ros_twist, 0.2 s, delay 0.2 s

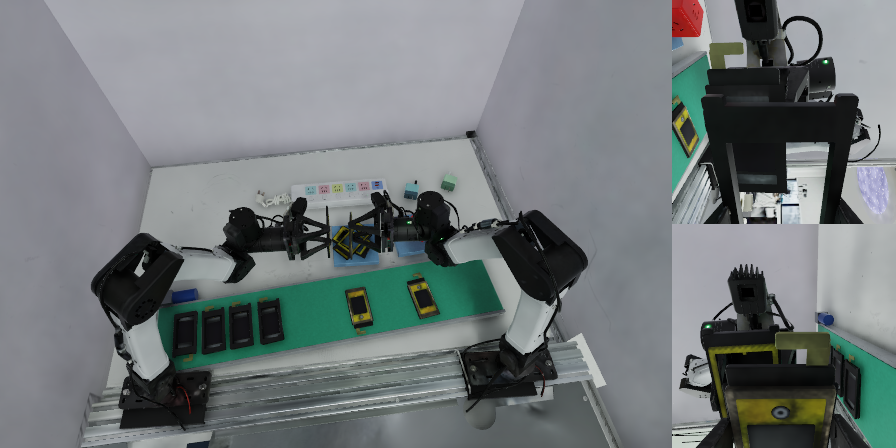R 299 -62 193, 8 99 -9, -3 -8 -100, 55. L 277 12 216, -1 -100 1, 0 1 100, 56. Camera -180 -6 967, 55 -1 -84, -6 -100 -3

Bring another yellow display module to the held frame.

right_twist: {linear: {x: -0.003, y: 0.026, z: 0.004}, angular: {x: 0.02, y: 0.01, z: -0.02}}
right_gripper: {position: 0.040}
left_twist: {linear: {x: 0.000, y: 0.000, z: 0.000}, angular: {x: 0.00, y: 0.00, z: 0.00}}
left_gripper: {position: 0.041}
